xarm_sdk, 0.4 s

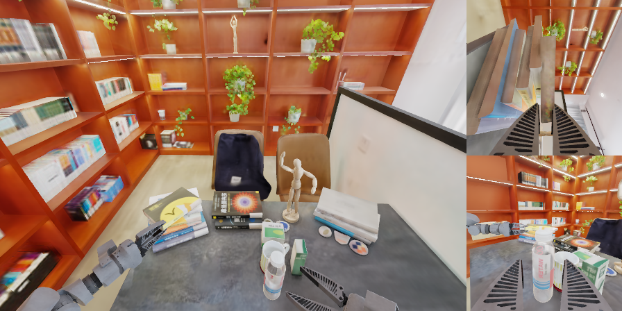R 322 -148 148, 65 74 -20, 75 -66 0, 76. L 554 314 99, 82 -57 -1, 0 0 100, 24. Base. Camera 49 25 716, 86 1 -50, 0 -100 -1
right.set_servo_cartesian([321.9, -148.2, 147.7, 179.7, -78.3, 49.0])
right.set_gripper_position(540)
left.set_servo_cartesian([554.4, 314.2, 98.5, 90.3, 0.0, 55.1])
left.set_gripper_position(167)
base.move(0.0, 0.0, 0.0)

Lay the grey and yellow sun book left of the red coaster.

right.set_servo_cartesian([321.7, -148.1, 147.6, 180.0, -78.2, 48.7])
right.set_gripper_position(553)
left.set_servo_cartesian([553.9, 315.2, 111.1, 90.7, -0.3, 55.4])
left.set_gripper_position(0)
base.move(-0.1, 0.0, 0.0)
